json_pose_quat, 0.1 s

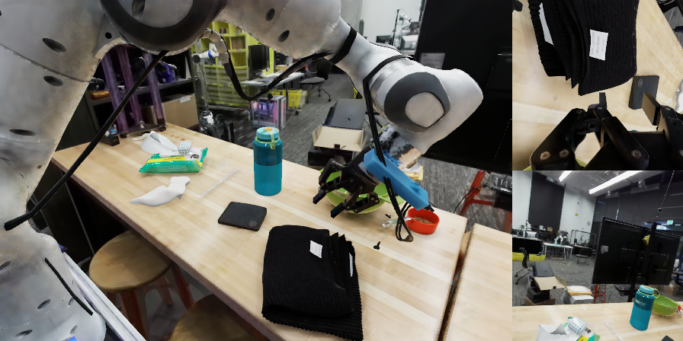R 483 -281 116, -27 54 -80, -33 73 61, 50. Camera -24 -457 478, 71 53 -46, 59 -81 -2
{"arm": {"position": [0.483, -0.281, 0.116], "rotation": [0.077, 0.202, -0.926, -0.310], "gripper": 0.050}}

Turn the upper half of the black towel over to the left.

{"arm": {"position": [0.494, -0.292, 0.088], "rotation": [0.079, 0.230, -0.917, -0.317]}}
